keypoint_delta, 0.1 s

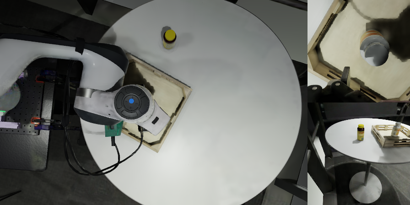R -38 829 37, 0 100 0, -9 0 100, 88. Camera 996, 0 100 7, 100 0 0

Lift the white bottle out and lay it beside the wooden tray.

R499525499498501496498500505
